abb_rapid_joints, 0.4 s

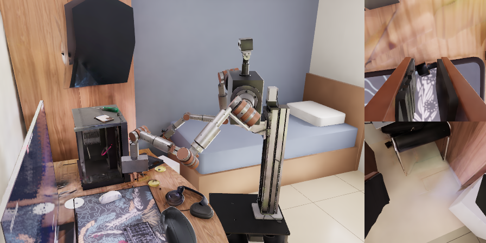R joints -102 78 112 -100 25 46 -10, 660 -452 -55, 74 2 -67, 1 -100 -2, 72. L joints -128 -61 126 -78 -51 88 41, 709 395 57, 4 -17 -98, -97 -23 0, 15. Torso joints 569. Base. Camera 368 1987 988, 4 -94 -34, -100 -5 0
T_ROB_R: MoveAbsJ [-101.6,78.0,112.0,-100.3,25.4,46.2,-9.8], vmax, fine, tool0;
T_ROB_R: g_MoveTo 72.0;
T_ROB_L: MoveAbsJ [-128.2,-60.9,126.4,-77.5,-50.7,88.0,40.6], vmax, fine, tool0;
T_ROB_L: g_MoveTo 15.0;
Set_torso [568.8];
Set_base [0.0,0.0,0.0];

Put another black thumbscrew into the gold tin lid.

T_ROB_L: MoveAbsJ [-121.0,-63.5,128.9,-95.7,-43.5,92.7,16.3], vmax, fine, tool0;
T_ROB_L: g_MoveTo 0.0;
